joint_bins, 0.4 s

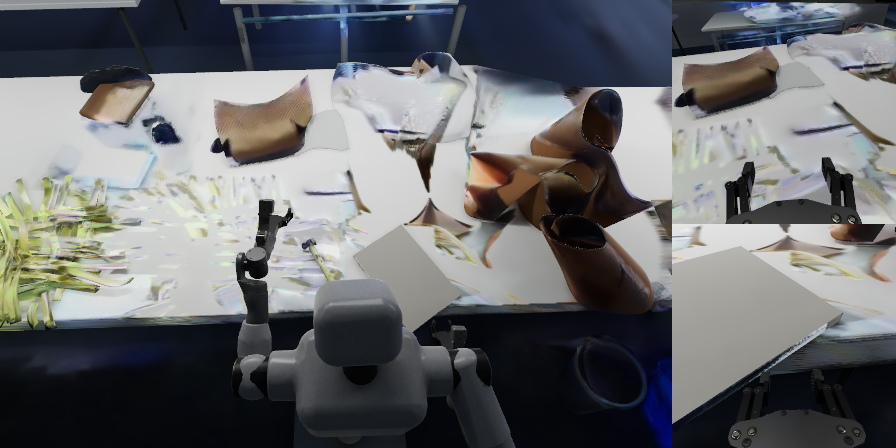R joints -65 18 5 -115 19 -18 -6, 240 -317 17, 94 -6 -35, -6 -100 0, 45. L joints -11 12 -2 -115 -13 53 -6, 572 231 245, 95 -14 -29, -15 -99 0, 72. Camera -177 43 1282, 55 -1 -83, -2 -100 -1

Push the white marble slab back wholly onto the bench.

135 128 125 127 126 135 125 161 128 128 128 128 128 128 128 255
